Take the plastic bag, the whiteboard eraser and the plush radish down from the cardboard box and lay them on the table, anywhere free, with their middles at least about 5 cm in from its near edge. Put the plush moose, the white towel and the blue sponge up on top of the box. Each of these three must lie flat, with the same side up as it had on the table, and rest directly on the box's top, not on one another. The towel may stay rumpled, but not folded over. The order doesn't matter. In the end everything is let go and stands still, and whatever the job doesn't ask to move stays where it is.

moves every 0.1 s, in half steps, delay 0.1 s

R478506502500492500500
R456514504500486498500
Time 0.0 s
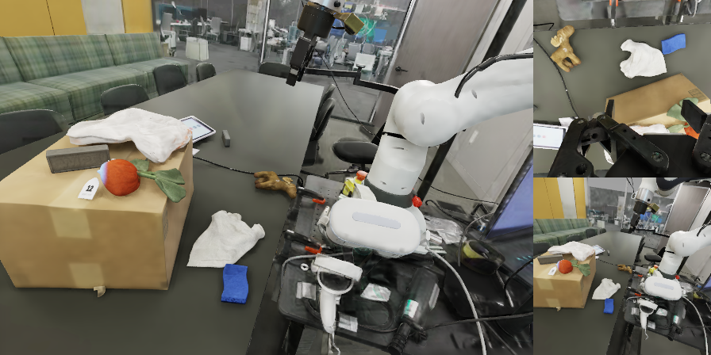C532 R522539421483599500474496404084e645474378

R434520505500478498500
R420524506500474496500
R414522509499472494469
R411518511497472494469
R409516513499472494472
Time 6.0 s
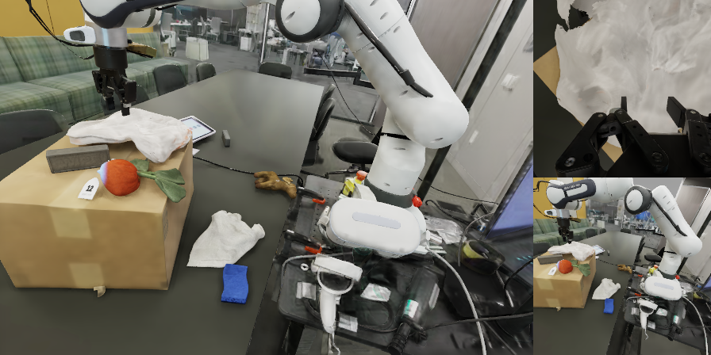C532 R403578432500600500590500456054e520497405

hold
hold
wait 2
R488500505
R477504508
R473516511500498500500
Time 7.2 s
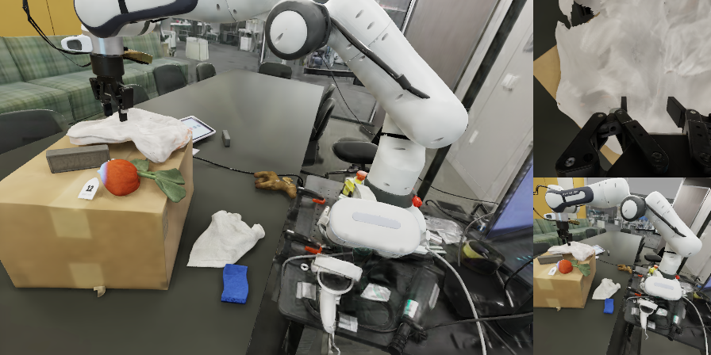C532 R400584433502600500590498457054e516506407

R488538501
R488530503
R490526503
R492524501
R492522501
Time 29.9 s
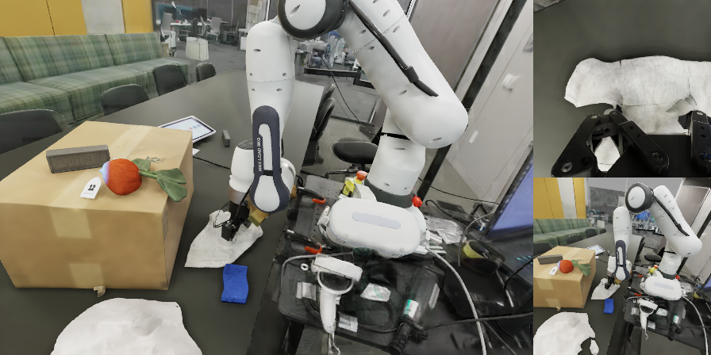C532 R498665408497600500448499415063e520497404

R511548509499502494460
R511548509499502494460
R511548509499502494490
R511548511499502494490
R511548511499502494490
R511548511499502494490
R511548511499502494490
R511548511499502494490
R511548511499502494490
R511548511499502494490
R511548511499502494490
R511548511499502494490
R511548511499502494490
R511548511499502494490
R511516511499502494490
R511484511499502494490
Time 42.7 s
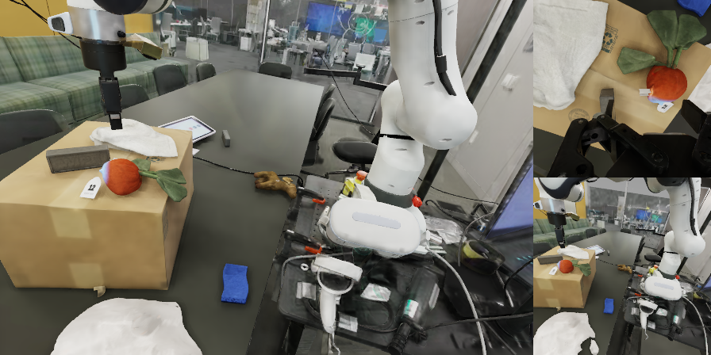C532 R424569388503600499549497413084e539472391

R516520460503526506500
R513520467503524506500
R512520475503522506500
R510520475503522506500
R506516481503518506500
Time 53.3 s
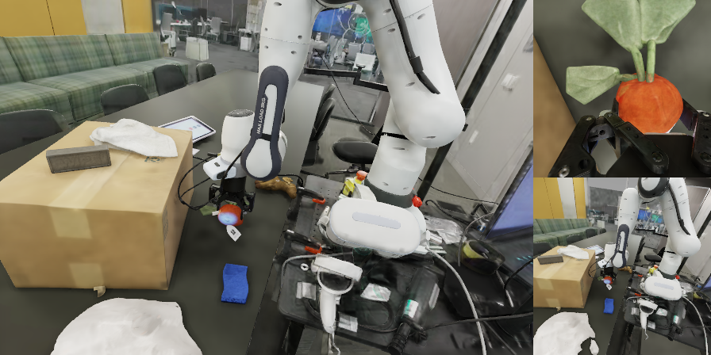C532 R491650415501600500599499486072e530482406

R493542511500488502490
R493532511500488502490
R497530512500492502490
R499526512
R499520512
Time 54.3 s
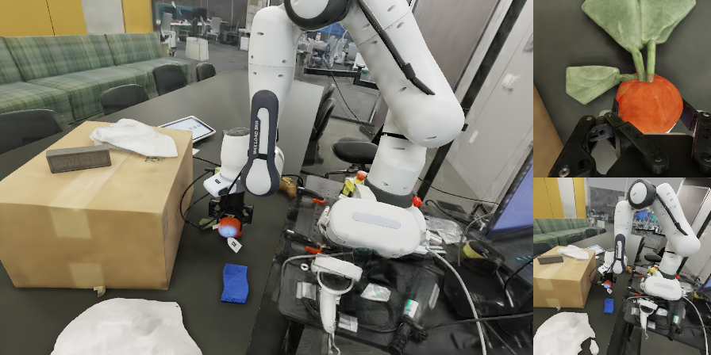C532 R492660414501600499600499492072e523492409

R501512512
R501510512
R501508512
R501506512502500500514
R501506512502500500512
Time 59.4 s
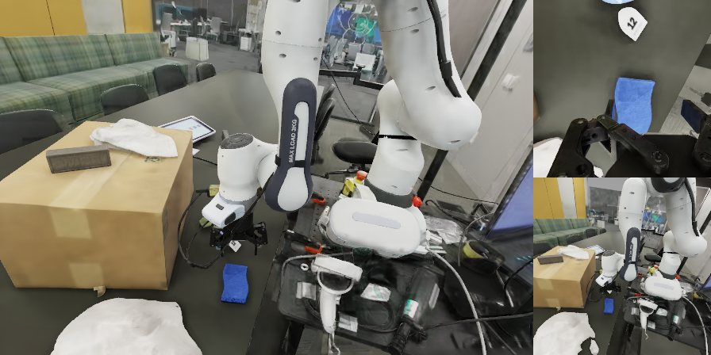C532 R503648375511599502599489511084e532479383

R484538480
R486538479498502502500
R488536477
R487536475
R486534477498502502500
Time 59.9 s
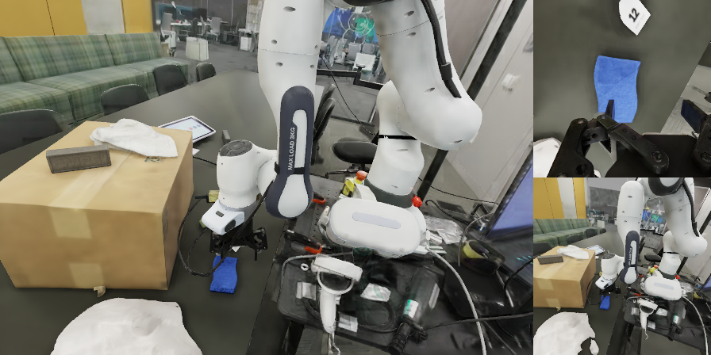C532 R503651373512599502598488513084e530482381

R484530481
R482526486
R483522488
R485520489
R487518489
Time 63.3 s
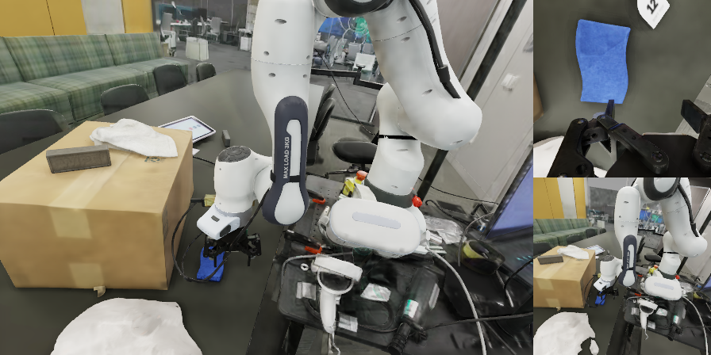C532 R497654372506600500599494513084e527485381

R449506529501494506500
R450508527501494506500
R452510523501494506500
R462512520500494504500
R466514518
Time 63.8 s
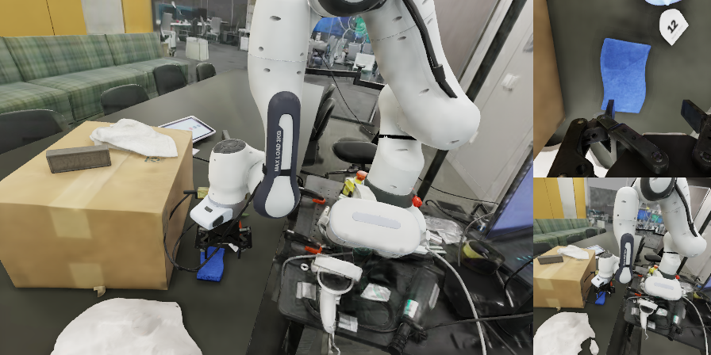C532 R490653377502600499599498514084e526485385

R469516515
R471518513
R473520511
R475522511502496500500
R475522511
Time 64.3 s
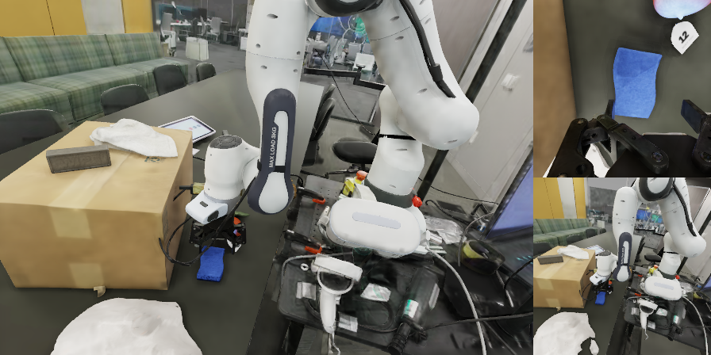C532 R486652379500600499599501514084e526486387

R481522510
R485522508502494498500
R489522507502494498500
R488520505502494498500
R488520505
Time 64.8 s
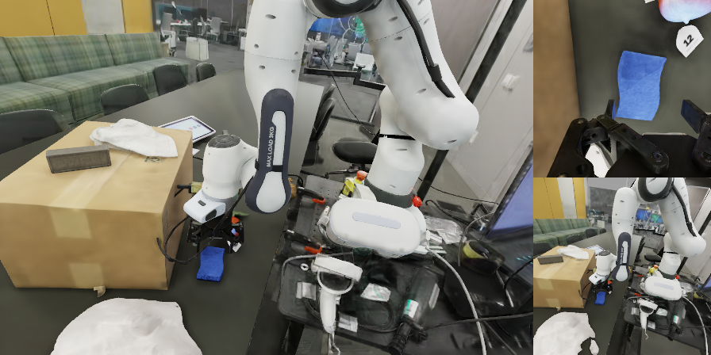C532 R485652379499600499599501515084e526486387

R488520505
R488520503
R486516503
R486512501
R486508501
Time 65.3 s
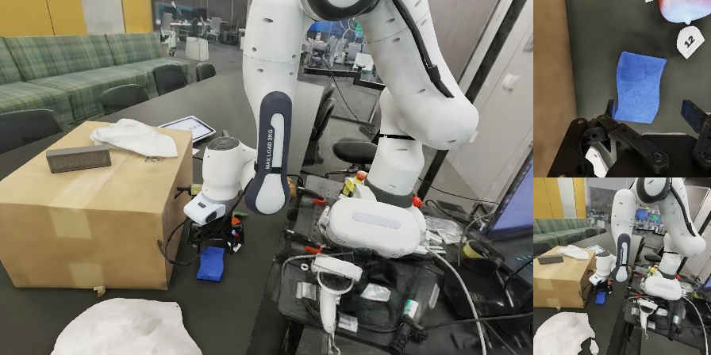C532 R485654380500600499599500515084e525487387

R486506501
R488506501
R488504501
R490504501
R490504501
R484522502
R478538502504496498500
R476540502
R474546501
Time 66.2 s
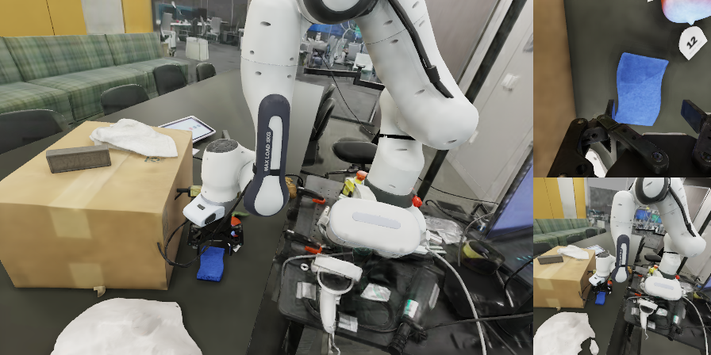C532 R485657380501600500599499516084e523490387

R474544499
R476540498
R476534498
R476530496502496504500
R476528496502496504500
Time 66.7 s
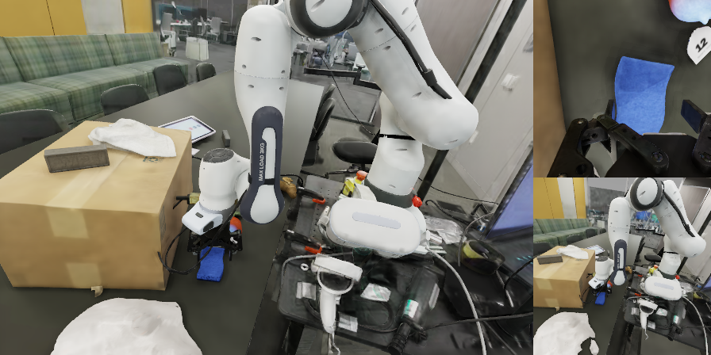C532 R485662380503600500599497516084e520494387

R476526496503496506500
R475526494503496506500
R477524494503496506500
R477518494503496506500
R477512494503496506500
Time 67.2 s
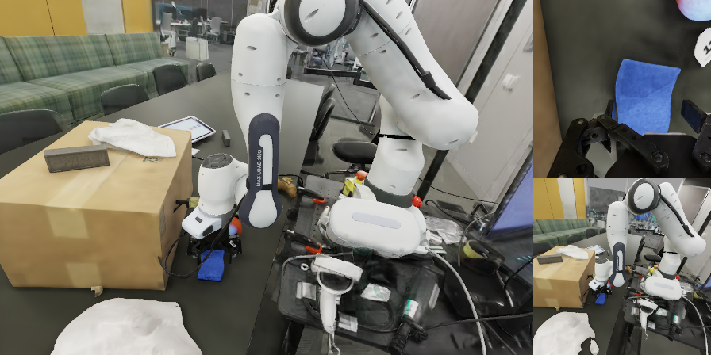C532 R485666381503600500599497516084e519498387

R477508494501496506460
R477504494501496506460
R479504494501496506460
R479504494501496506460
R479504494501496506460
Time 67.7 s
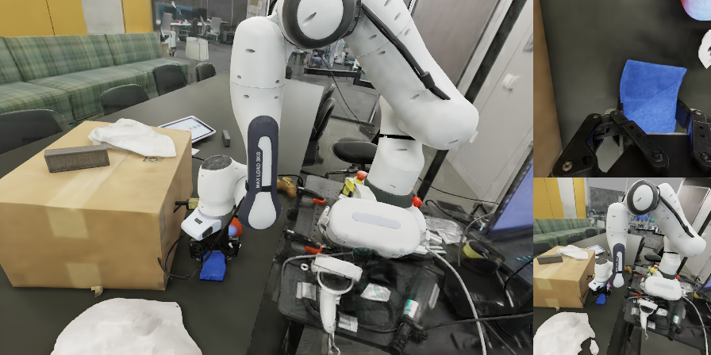C532 R485666381503600500599497516062e518498387

R479504494501496506460
R479504494501496506460
R479504494501496506490
R479504494501496506490
R481504494501496506490
R481504494501498506490
R481504494501498506490
R481502494503498506490
R481502494
R481502494
R481502494
R481502494
R481502494
R481502494
R481472494
R481440494
R481392492
R483346492
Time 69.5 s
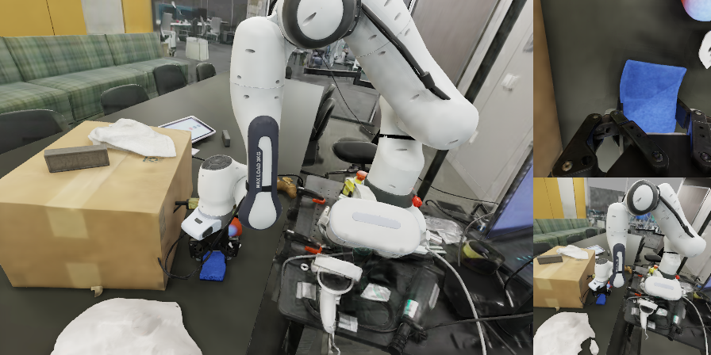C532 R485665381503600500599497517062e520495387

R485356491
R493336489500506504490
R503328488500514504490
R511316487500528502490
R513352491500526502490
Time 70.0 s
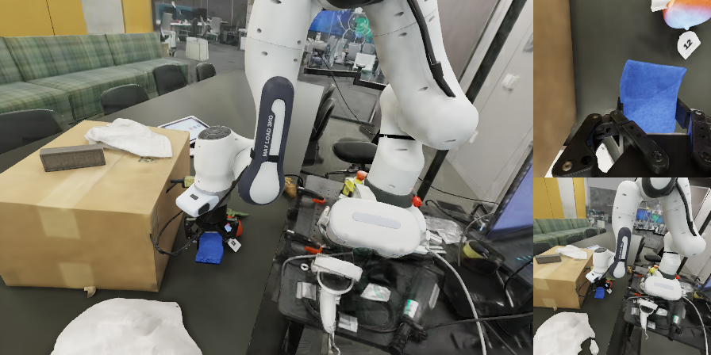C532 R481642380501600501599498513062e532479388

R521348490500536502490
R527350489498546500490
R525342485498556498490
R503336488498560500490
R485336491498560500490
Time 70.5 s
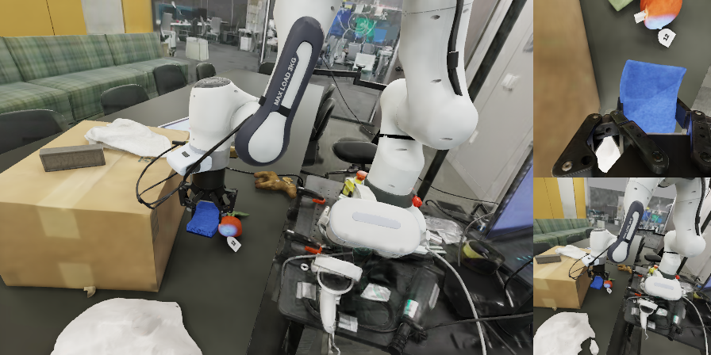C532 R478619379500600502600500493062e549465389

R469354493498558500490
R455372490496554500490
R447398489496550498490
R441418490496548498490
R437436490496544496490
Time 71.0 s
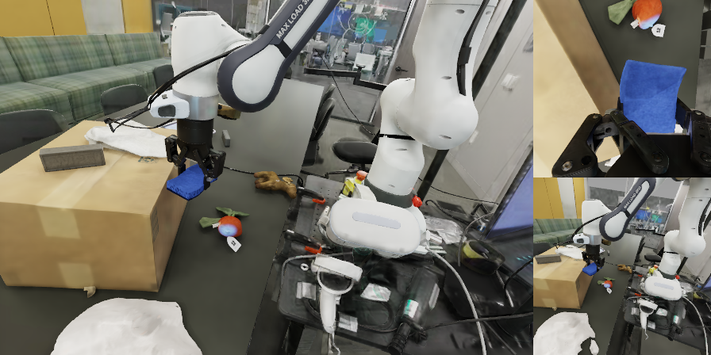C532 R468592380499600503592502461062e563457390

R435448490496542496490
R430464487496538496490
R426478485496538496490
R424492482496536496490
R422502482496536496490
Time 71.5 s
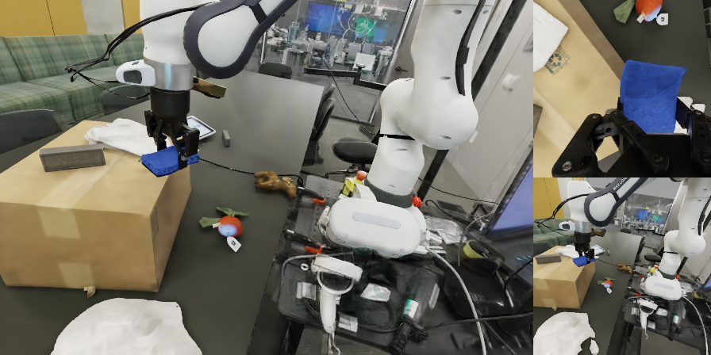C532 R456582380499600503583503445062e561459390

R422510480494534497490
R421516478496534496490
R421524476496534496490
R423528474496534496490
R425538473496534496490
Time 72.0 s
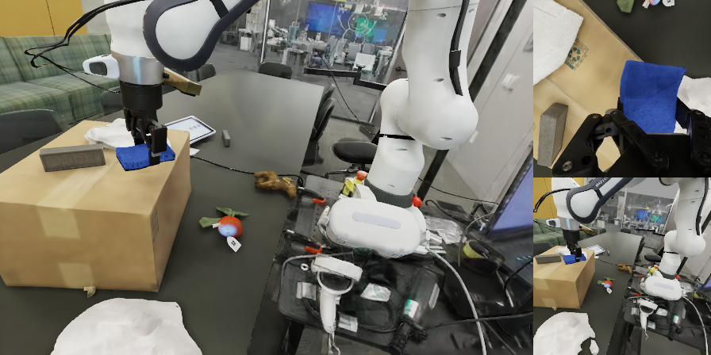C532 R442583380498600503572503431062e550464390

R427544471496532496490
R437554472496532496490
R449558471496530496490
R465550469496526496490
R479546472496518496490
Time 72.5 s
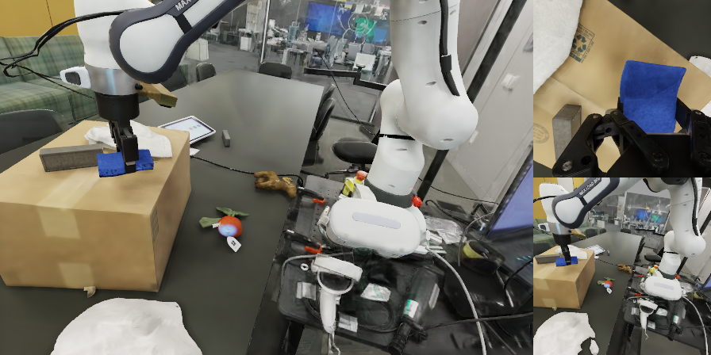C532 R431590380499600503560503420062e539472389

R489540473496514498490
R497534474496510498490
R499526474496510500490
R497524474496508500490
R497524474496508502490
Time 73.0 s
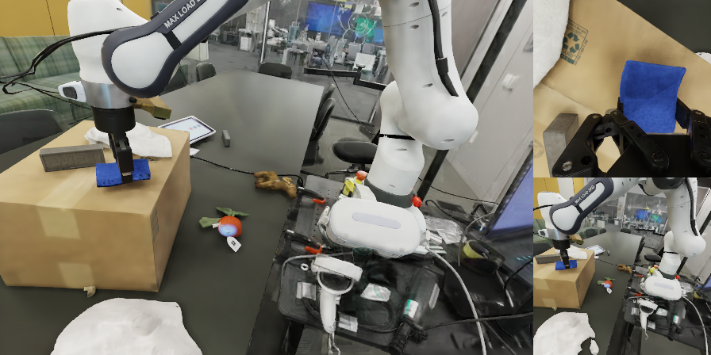C532 R429596380501600503557501418062e535475389

R497526474496506502490
R497528474496506502490
R499526474496506502490
R500520476496506502490
R500514476496508502490
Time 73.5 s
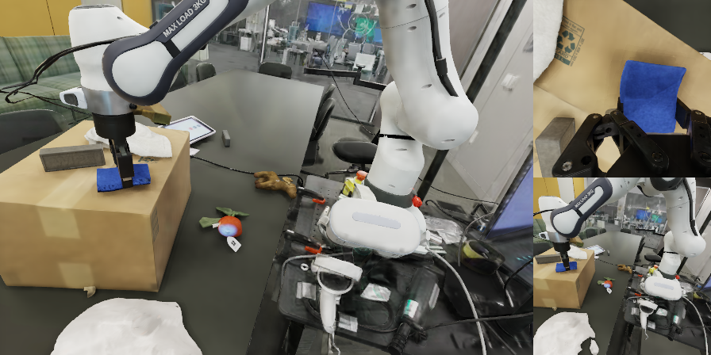C532 R429599380501600502557501418062e534477388

R500510476496508502523
R500508476496506502523
R500508476496506502523
R500508476496506502516
R502506480498506500507
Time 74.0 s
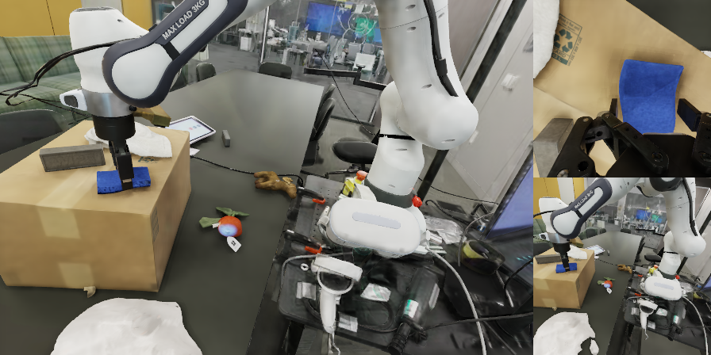C532 R429600379501600501556501417085e533477388

R503506486
R503504494
hold
hold
hold
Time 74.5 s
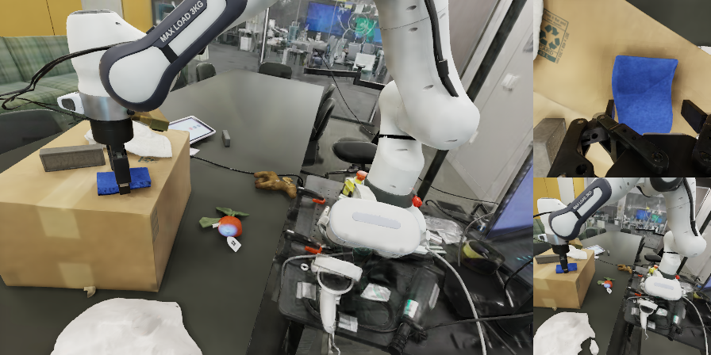C532 R429601376501600501554500416084e533477387

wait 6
R500464500498500502500
R498430500496500504500
R481396510495502509500
R466372520491502511500
R457382532491502509476
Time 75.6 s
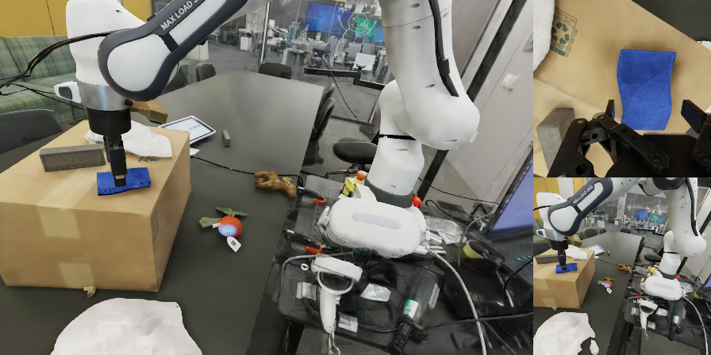C532 R426594377497600500553502415084e535475387

R450402539491500507476
R446434540490498505479
R441456536492498505489
R437476534492498503500
R431488531492498503500
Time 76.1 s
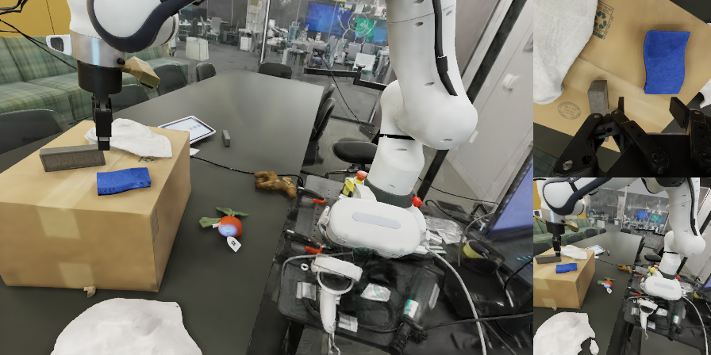C532 R417578384489599496550502414060e537473390

R425500530492496503500
R423508530492496505500
R442510520494496503500
R445514516494496503500
R449514513494496503500
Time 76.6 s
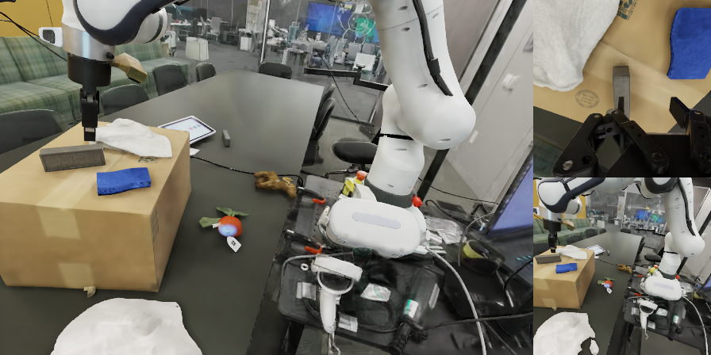C532 R406578390485599493549502413060e531479393

R451514511492496503500
R459510510494496503500
R465512508494496501500
R468512505496496500500
R472512503496496500500
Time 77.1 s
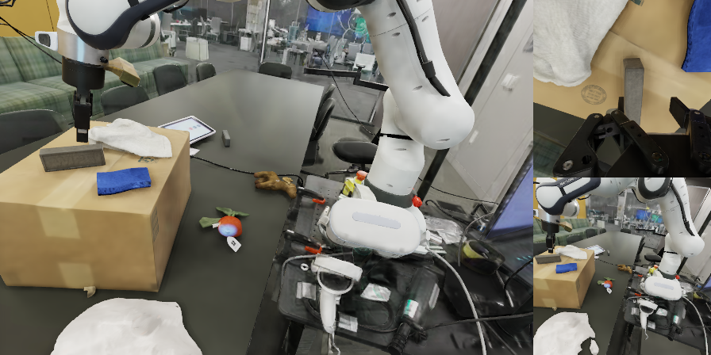C532 R400580392483598492549501413060e527484394

R474512503496496500500
R474512505496496500500
R474512505496496502500
R476510504496496502500
R480506502496496502500
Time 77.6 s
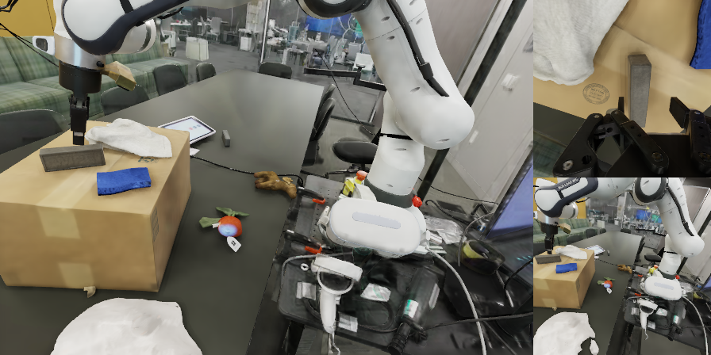C532 R398583393483598491549501413060e525487395

R482502502496496502500
R484500502496496502500
R486498501496496502500
R486498501496494502500
R488500501
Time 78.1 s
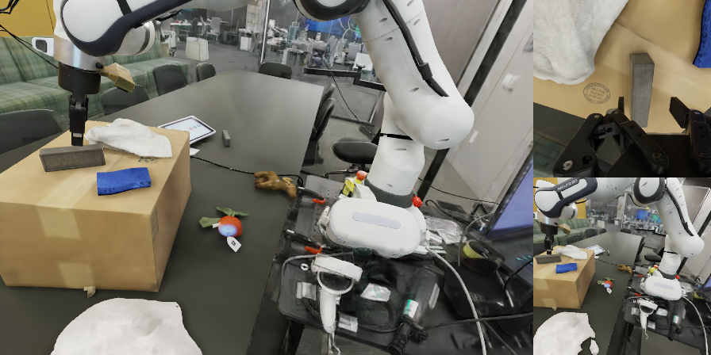C532 R397583393482598490549500413060e524488395

R492500501
R496502498
hold
hold
R504498498
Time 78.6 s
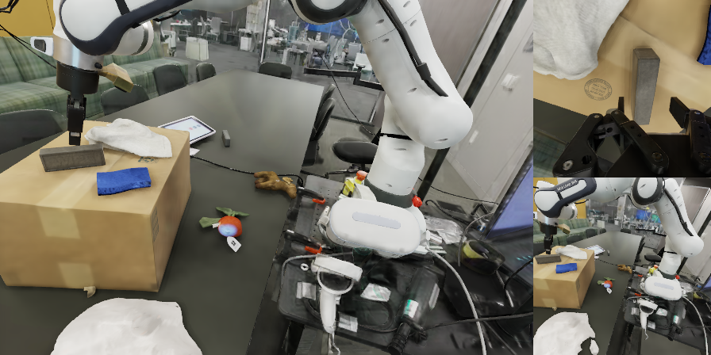C532 R395584393481598489551500414060e524489396

R504498500
R504498502
R504498502
R504498502
R504498502
R504498502
R504498502
R504498502
hold
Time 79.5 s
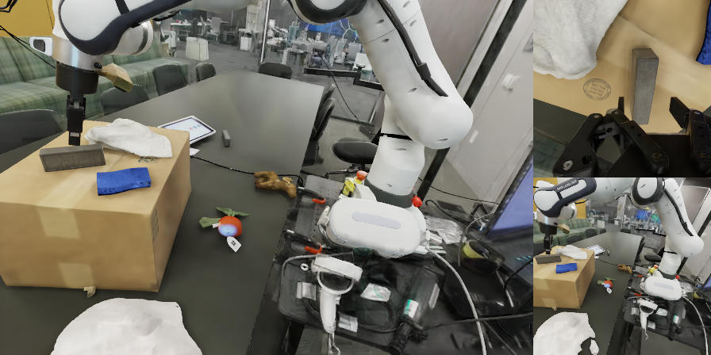C532 R395584393482598488551499414060e523489396

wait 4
R498520500
R496536498
R494540499
R492548497
R487548495
R483546496
R479540494
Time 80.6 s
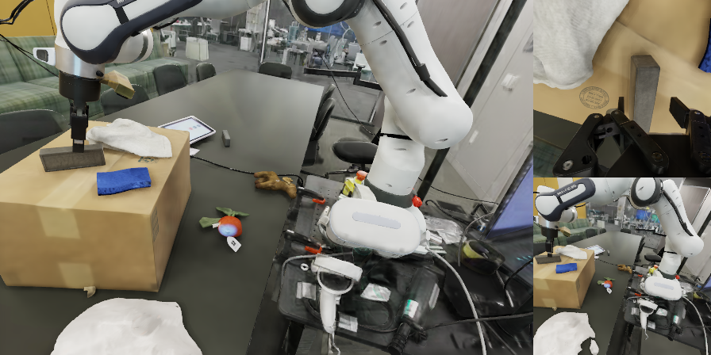C532 R397589393484598488551498414060e522491396

R479536494
R477532492
R477530492
R477530492
R477528490
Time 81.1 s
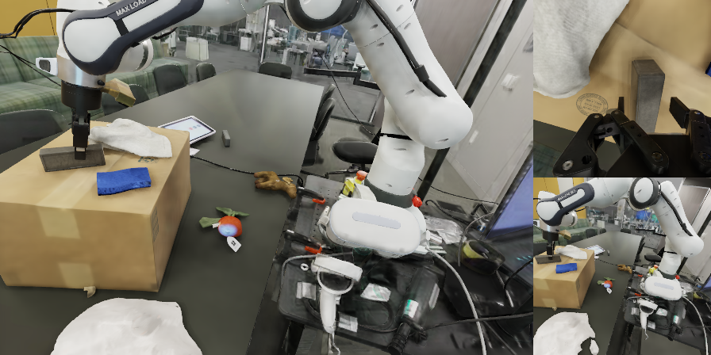C532 R397593393485598489550498414060e521493396

R477522492
R477516492
R477512492501498506460
R479510492501498506460
R479512492501498506460
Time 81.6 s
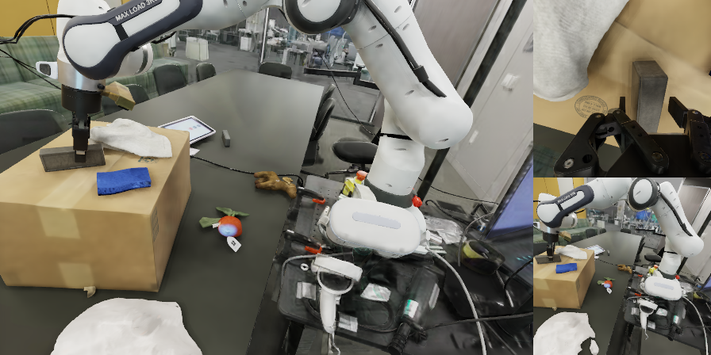C532 R396595393484598489551498414052e521494396

R483512494500498504460
R487510495500500502462
R492508497500500502468
R496506498500500500468
R500504500500500500468
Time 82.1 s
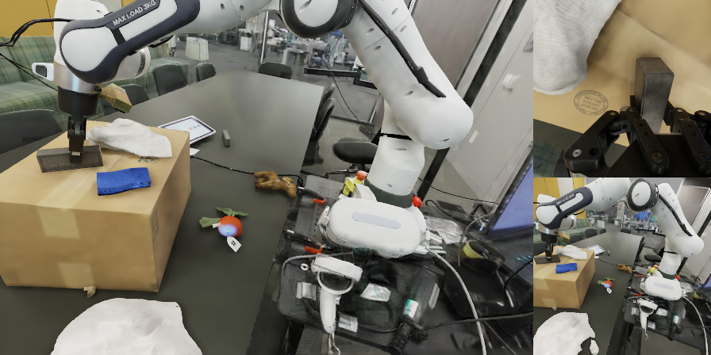C532 R393596392482598489551499414032e520496396

hold
R502504502
R502504502
R502504502
R502504502
R502504502
R502504502
R502504502
R502502502
R502502502
R502504502
R502502502
R504472502
R504440502
R519402512502506500490
R538368522502512498490
R566364534502516496490
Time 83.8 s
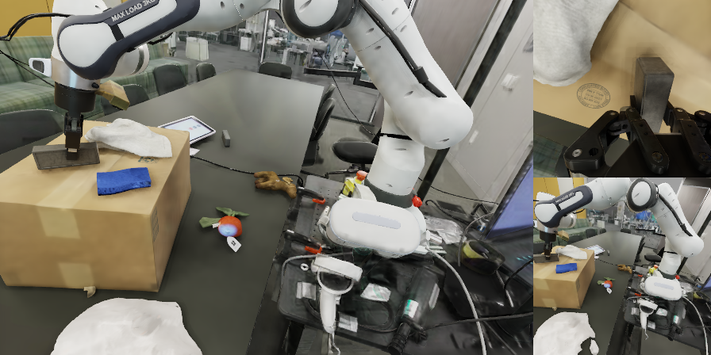C532 R392590392480597488550500414032e521493396

R589374543501518494490
R605398550501518494490
R614420551501516494490
R617436549501516494490
R615444547499516494490
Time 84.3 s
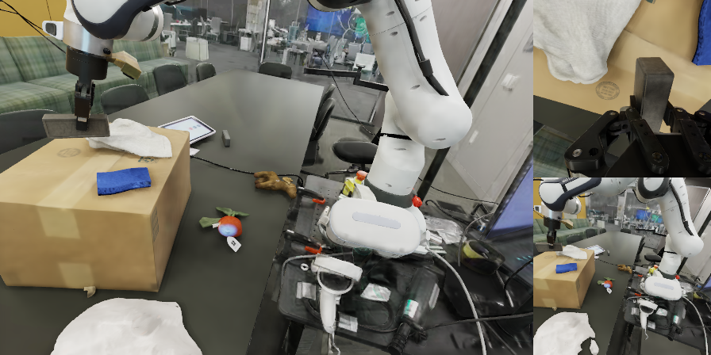C532 R400575399480597490544500410032e529482397

R611448543500516496490
R609450543500516498490
R607454542500516500490
R607458542498516500490
R607462542498516500490
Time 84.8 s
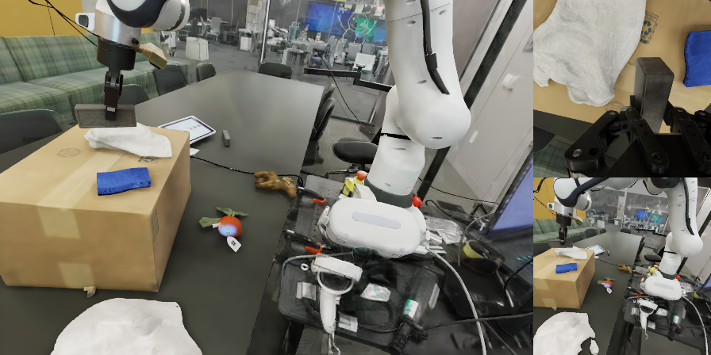C532 R414570408481598493538500408032e540471399

R605464542498516500490
R605466542498518502490
R603468540496518502490
R602472538496516502490
R602476538496516502490
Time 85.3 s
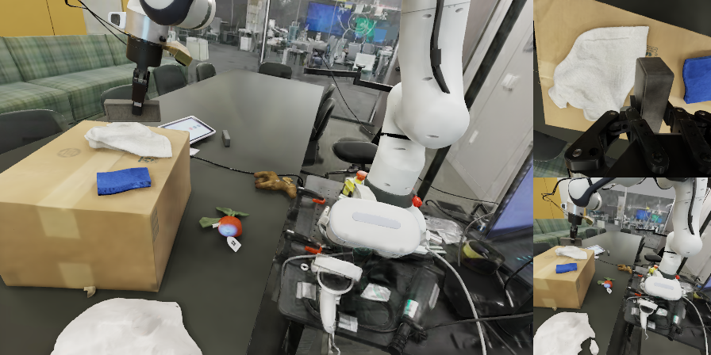C532 R426568415481598495532501405032e549464399

R602480538496516502490
R600482538496516502490
R600486538496516502490
R598488538496514502490
R596494537496514502490
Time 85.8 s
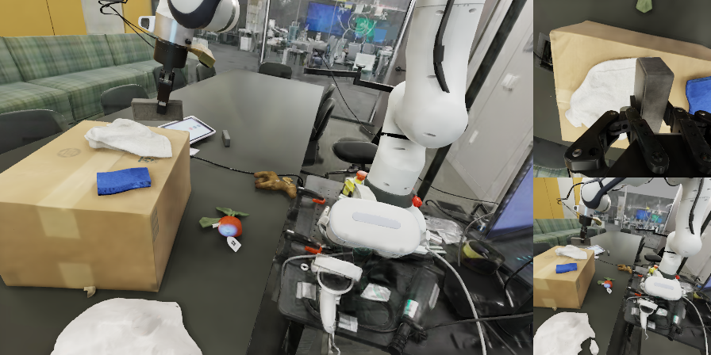C532 R440568425481598496525501403032e559460400

R594498537496514504490
R590504537496514504490
R588508537496512504490
R586512536496512504490
R584514536496512504490
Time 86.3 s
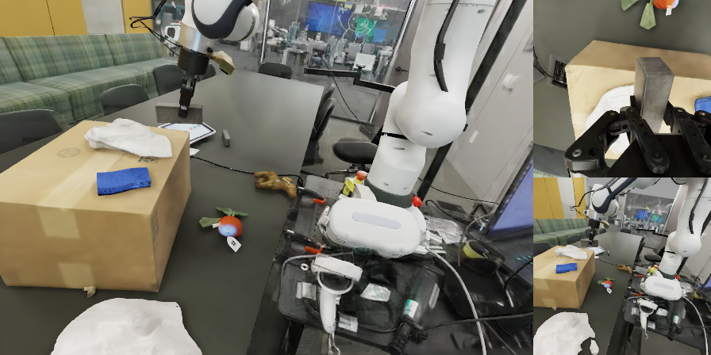C532 R450572432481598498518501402032e564457400

R580520536496512504490
R578522534496512504490
R572526535496512504490
R570530533496512504490
R566532534496512504490
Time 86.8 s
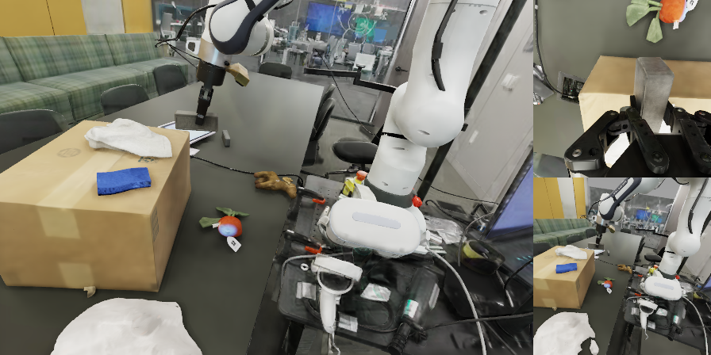C532 R461580441481598499511501401032e567457402

R562536534496512502490
R558546538496512502490
R555556543496512502490
R553566547496514502490
R542550536498512502490
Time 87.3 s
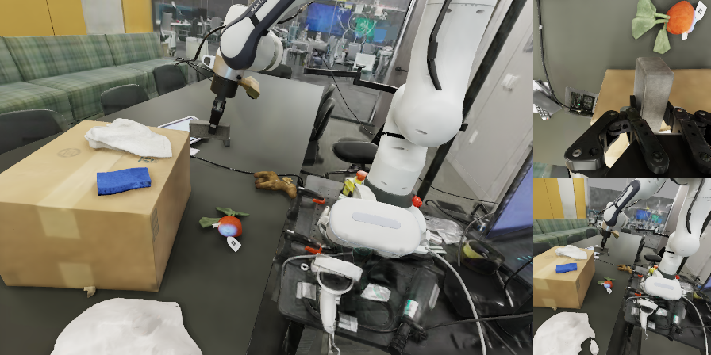C532 R469589448480598499505500400032e565457404

R538554536498512502490
R536556537498512504490
R538564542498514504490
R534550535498510502490
R532556537500510502490
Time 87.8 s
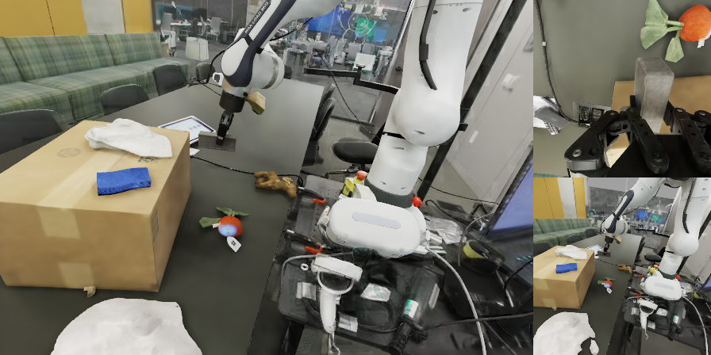C532 R475603456480598500498500400032e558461408

R528558535498512502490
R526566540498514502490
R520552534498512502490
R516556539500512502490
R512560539500512504490
